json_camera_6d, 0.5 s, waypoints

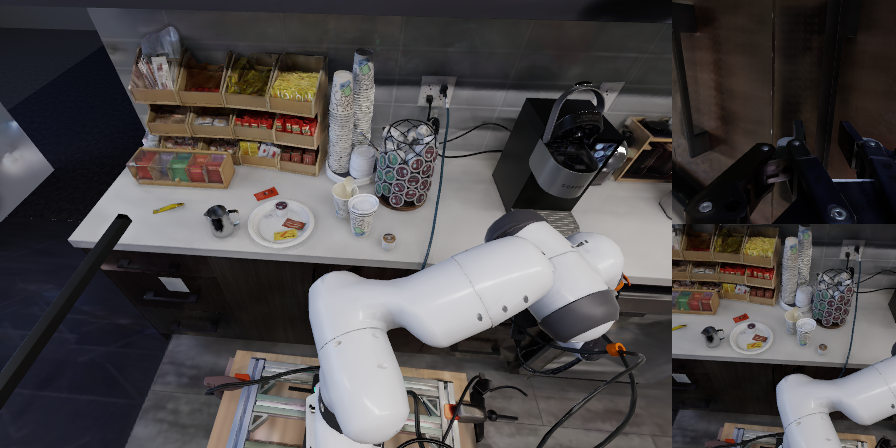R 619 236 1098, 7 -15 99, 4 -99 -15, 33. Camera 852, 0 -67 -74
{"arm": {"position": [0.619, 0.236, 1.098], "rotation": [-0.997, -0.051, 0.061, 0.041, -0.987, -0.155], "gripper": 0.033}}

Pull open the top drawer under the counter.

{"arm": {"position": [0.620, 0.236, 1.103], "rotation": [-0.997, -0.060, 0.051, 0.053, -0.989, -0.140], "gripper": 0.000}}
